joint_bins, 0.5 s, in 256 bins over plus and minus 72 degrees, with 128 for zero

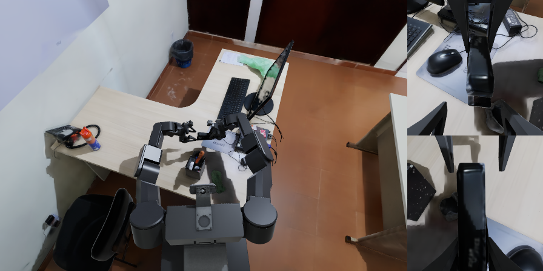R joints -66 13 46 -32 -36 81 37, 569 -61 144, -3 67 -74, 100 4 -1, 29. L joints 57 -11 -29 39 33 -78 -38, 568 35 151, 6 -81 -58, -100 -7 -1, 57. Camera -189 3 1321, 54 -2 -84, -4 -100 -1

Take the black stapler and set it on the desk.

128 128 128 128 128 128 128 0 130 130 118 124 119 131 145 144
